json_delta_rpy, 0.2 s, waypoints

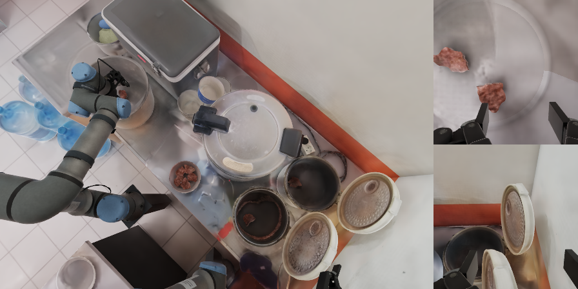R 466 -377 569, 85 -2 -53, -1 -100 2, 87. L 339 689 169, 6 -1 -100, 8 -100 2, 64. Camera 365 30 1225, 15 15 -98, 71 -70 0

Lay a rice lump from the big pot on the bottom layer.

{"left": {"position": {"x": -31.3, "y": 31.6, "z": -84.2}, "rotation": {"roll": 0.6, "pitch": 3.0, "yaw": 10.6}}}
